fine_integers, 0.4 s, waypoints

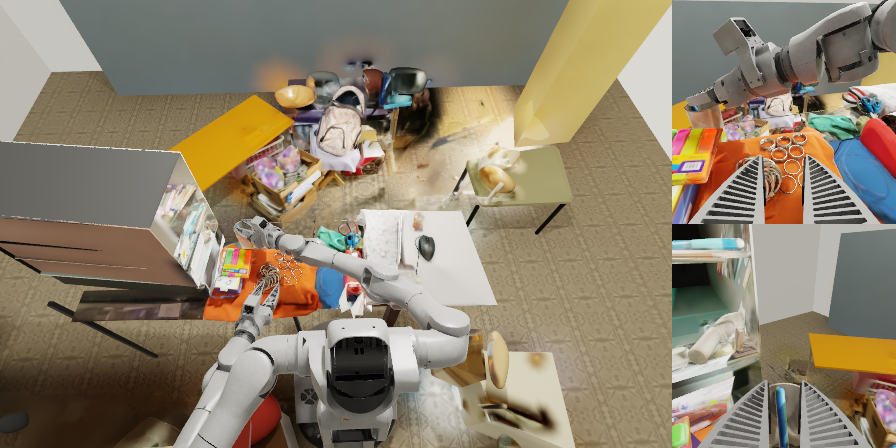R 597 416 150, 54 74 -40, 81 -58 1, 31. L 320 275 182, 87 -21 -44, -24 -97 0, 42. Camera -189 46 1441, 52 -1 -86, -3 -100 -1
59657,41560,15044,-20241,-10401,-13364,3137,32005,27502,18167,25489,-3077,15812,4167

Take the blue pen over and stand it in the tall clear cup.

55937,36051,19734,-20447,-10337,-13339,3282,32017,27525,18182,25483,-3074,15822,4218
